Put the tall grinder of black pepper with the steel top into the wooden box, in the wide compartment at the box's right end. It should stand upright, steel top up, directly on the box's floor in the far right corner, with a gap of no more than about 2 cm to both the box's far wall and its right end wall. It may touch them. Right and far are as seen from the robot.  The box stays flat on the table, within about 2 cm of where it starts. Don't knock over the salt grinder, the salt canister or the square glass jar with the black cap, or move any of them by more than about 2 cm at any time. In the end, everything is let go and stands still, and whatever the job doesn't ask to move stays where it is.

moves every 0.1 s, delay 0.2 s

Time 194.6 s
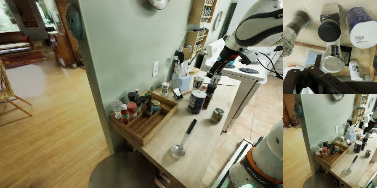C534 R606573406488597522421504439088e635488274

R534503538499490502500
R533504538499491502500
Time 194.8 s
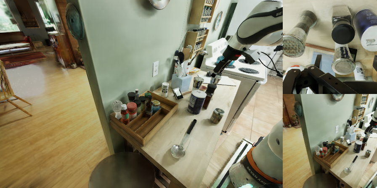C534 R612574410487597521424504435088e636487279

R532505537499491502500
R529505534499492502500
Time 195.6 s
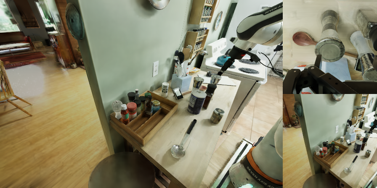C534 R629578425482597518432501426088e634483298

R505504513
R505503513
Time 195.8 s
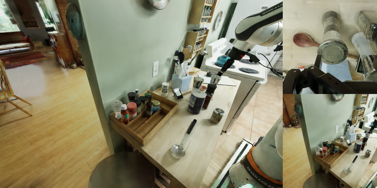C534 R630580426482597517433500426088e632483300

R504504513
R504503513
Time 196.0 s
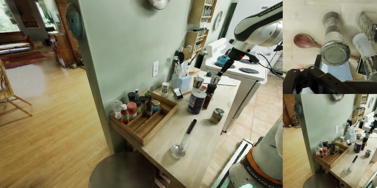C534 R631581427482597516433500426088e632483302

R502501511
R501499509
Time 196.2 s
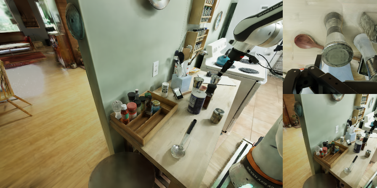C534 R631582428481597516433499426088e631483303

R500498508
R500497507
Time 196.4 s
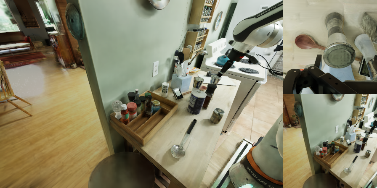C534 R632583428482597516433499426088e630483304

R500497507
R500498506
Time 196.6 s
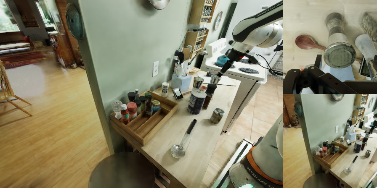C534 R632583429482597516433500426088e630483305

R500499504
hold
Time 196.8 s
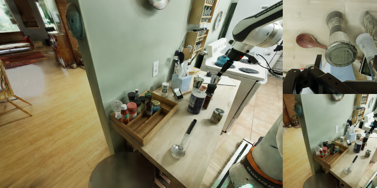C534 R632582430481597517433500425088e630483305

hold
hold
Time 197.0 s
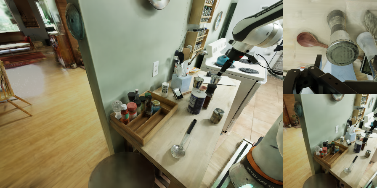C534 R632582430481597517434500425088e630483305

hold
hold
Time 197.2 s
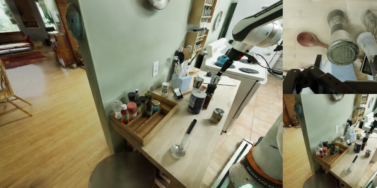C534 R632582430481597517434500425088e630483305

R498509503
R497516506
R496522508
R497519505
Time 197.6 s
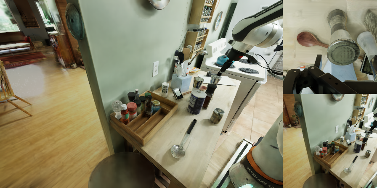C534 R631582431480596518434500425088e630482306

R498518503
R498516502
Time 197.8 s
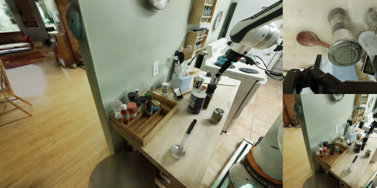C534 R631585432480596518434500425088e628482308

R498514501
R498514500
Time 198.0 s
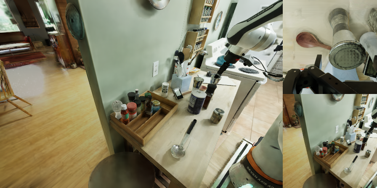C534 R630587433481597517434500425088e626482311

R498513499
R497513499
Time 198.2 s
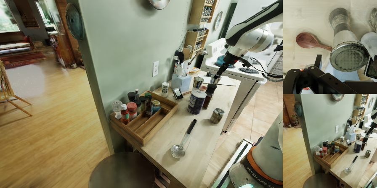C534 R630589434481597517434500425088e625482312

R497514499
R497512498
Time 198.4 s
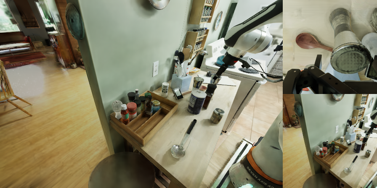C534 R630590434481597517434500425088e624482313

R498509497
R498506497
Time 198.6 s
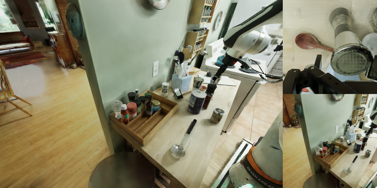C534 R630592434481597517434500425088e623482315

R498504496
R498503496
